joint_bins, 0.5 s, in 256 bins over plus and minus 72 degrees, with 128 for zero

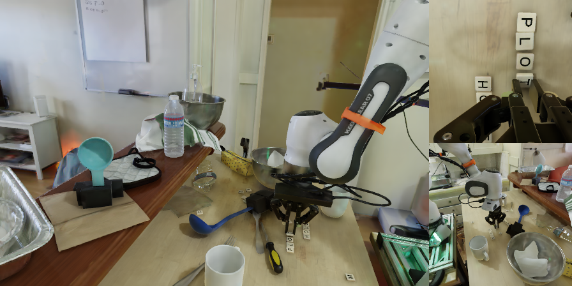R joints -6 1 -9 -160 0 160 73, 363 -102 19, -1 0 -100, 100 1 -1, 17. Camera 416 598 514, 24 -91 -34, -96 -27 4

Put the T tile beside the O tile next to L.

128 127 128 128 128 127 127 103
